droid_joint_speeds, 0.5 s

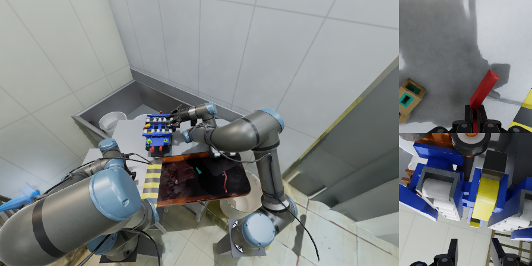R joints -61 -127 -96 6 138 135, 615 117 218, 9 90 -43, -97 -2 -24, 40. L joints -59 -81 -143 -62 95 14, 265 329 45, -25 -8 -97, 28 -96 0, 9. Camera -92 -51 951, 63 -4 -77, -4 -100 2

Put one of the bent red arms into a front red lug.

[0.00, 0.00, 0.00, 0.00, 0.00, 0.00, 0.54, 0.00, 0.05, 0.03, -0.09, 0.00, 0.00, 1.00]
